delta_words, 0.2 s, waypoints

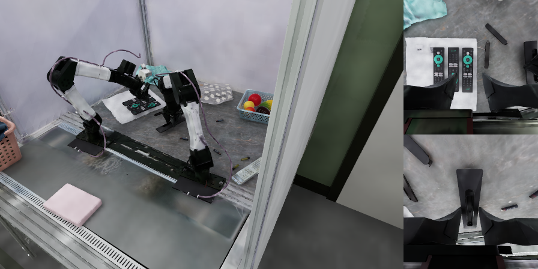R -162 864 1154, 16 97 16, 70 1 -72, 44. L -327 797 1306, 55 67 50, 64 5 -77, 70. Camera 902, 0 64 77, 100 0 0

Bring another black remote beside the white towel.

R right 1 down 12 away 2 tipaway 1 tipright 2 close 44 L right 1 down 4 near 12 ccw 2 tipright 2 open 1
